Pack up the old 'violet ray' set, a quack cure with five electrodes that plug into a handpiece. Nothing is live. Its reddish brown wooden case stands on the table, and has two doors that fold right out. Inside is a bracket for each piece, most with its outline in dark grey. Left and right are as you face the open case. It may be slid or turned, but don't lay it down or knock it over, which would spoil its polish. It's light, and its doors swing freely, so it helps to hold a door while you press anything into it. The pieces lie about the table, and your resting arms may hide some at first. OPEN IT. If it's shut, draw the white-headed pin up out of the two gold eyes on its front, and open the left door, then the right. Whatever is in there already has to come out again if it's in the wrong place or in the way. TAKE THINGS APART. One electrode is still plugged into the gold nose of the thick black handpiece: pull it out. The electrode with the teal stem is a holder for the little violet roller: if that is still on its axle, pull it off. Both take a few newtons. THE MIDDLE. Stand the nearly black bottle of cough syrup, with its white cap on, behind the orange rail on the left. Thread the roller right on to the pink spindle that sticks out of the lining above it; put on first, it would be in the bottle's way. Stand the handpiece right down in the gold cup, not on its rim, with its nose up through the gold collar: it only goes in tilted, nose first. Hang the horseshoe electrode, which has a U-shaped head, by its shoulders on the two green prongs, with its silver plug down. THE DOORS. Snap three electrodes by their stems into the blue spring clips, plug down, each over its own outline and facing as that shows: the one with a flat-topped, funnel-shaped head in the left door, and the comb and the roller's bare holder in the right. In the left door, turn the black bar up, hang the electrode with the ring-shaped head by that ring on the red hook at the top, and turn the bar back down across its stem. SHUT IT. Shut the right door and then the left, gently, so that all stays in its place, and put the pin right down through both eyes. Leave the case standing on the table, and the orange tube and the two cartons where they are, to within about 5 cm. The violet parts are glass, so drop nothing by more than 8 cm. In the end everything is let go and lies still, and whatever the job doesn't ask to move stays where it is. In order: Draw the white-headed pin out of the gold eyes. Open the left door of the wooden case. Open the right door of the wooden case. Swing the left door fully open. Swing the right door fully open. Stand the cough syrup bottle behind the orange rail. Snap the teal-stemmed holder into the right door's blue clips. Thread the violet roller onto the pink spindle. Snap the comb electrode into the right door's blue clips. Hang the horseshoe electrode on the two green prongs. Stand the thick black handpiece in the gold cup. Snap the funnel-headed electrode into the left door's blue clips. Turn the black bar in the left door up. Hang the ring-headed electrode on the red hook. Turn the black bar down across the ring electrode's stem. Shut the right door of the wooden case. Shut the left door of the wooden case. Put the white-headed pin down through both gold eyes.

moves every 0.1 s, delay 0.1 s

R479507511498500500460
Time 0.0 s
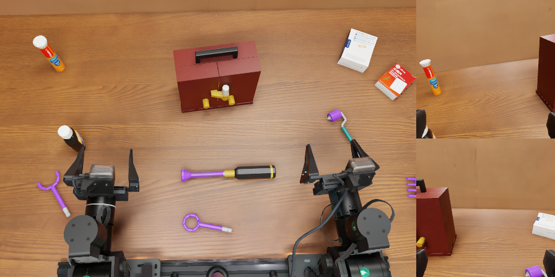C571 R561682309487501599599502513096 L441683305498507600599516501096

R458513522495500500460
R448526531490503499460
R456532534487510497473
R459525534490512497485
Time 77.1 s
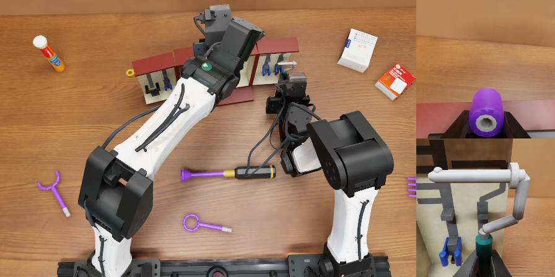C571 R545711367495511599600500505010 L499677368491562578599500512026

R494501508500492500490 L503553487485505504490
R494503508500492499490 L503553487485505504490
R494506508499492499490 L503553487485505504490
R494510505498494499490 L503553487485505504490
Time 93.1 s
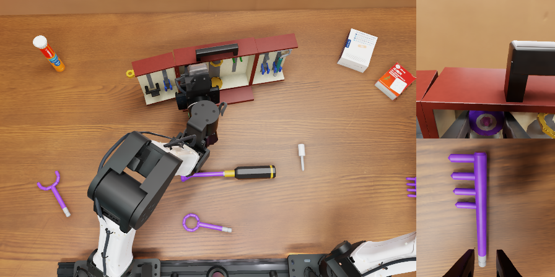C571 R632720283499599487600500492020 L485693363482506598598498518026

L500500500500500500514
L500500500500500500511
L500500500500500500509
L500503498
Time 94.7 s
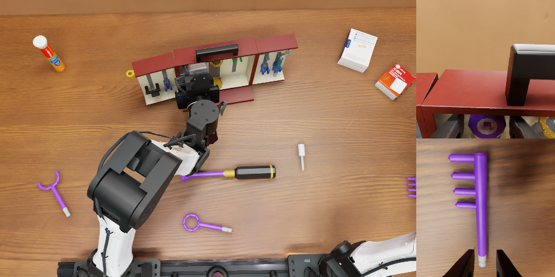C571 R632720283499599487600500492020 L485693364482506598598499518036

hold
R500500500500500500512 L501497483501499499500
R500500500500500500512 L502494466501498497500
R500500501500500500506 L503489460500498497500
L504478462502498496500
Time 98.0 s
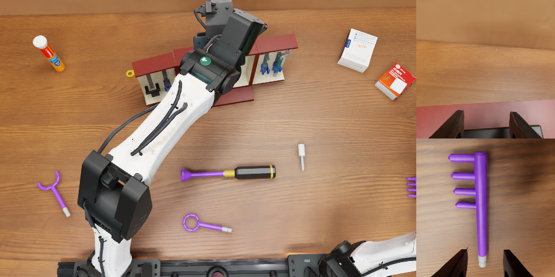C571 R632720283499599487600500492031 L499671368492562578599500510036

hold
R499511498
R498523495
R494529492
R488529488497501504500
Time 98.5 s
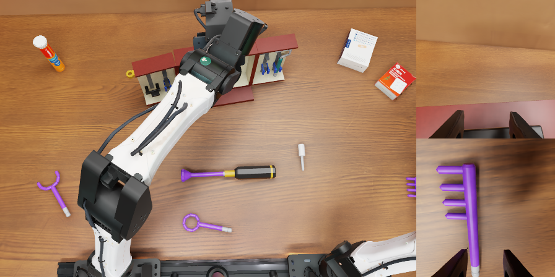C571 R634724284502599489600497492031 L499671368492562578599500510036

R491523489497501503500
R493519489498500503500
R494515490498500502500
R493513490498500502500
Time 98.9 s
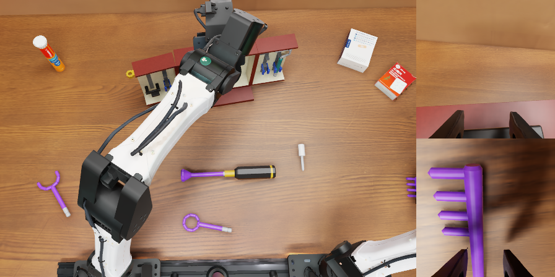C571 R633730283501599488600498491031 L499671368492562578599500510036

R493509491
R493507491498500502500
R494506492498500502500
R494506492
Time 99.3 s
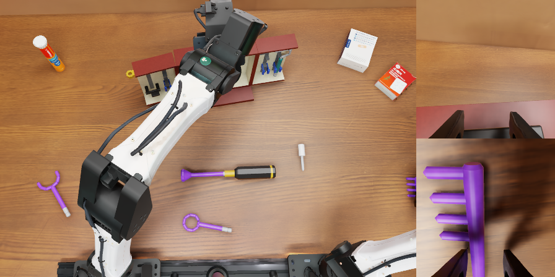C571 R633731283501599488600498491031 L499671368492562578599500510036

R494505492
R494505492
R496504494
R498502496
R499502497
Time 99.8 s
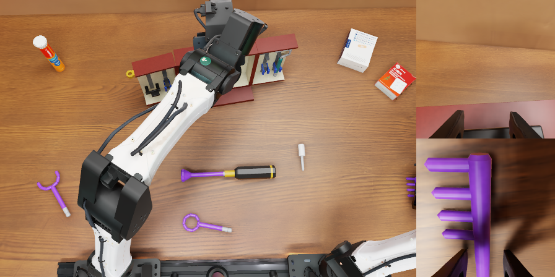C571 R632732282500599487600499491031 L499671368492562578599500510036

R498502497
R499502497499500501468
R499502497499500501468
R500502497499500500490
R500501497499500500490
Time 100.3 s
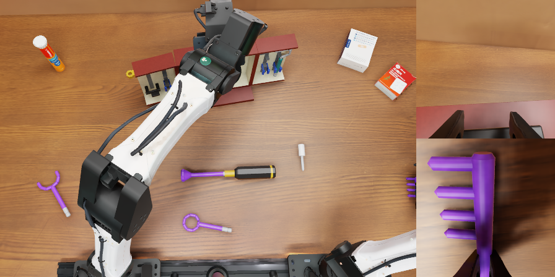C571 R631732282499599487600500491010 L499671368492562578599500510036

R500501498499500500490
R500501498
R500501498
R500501498
R500501498
R499501498
R499501498
R500501498
R500501498
R505475505503500497490 L500500500500501500465
R510449512506499494490 L500500500500501500465
R492446523513499496490 L500500500500501500489
R479449538521498496490
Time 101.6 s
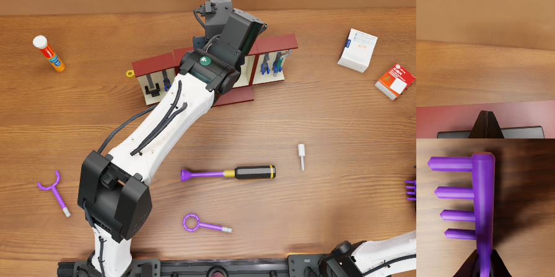C571 R630725280499599487600500491010 L499671368492562578599500511000

R462460547526497500490
R448472552529495503490
R444475554531496505490
R443472554532496506490 L501498500
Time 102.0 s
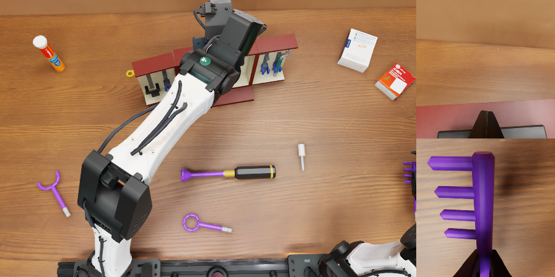C571 R619717292502600509600498497010 L499672368492562578599500510000

R441470553531496508490 L501498500
R439470552531496509490
R437470550531496510490 L500497500
R436470547530496511490 L500498500
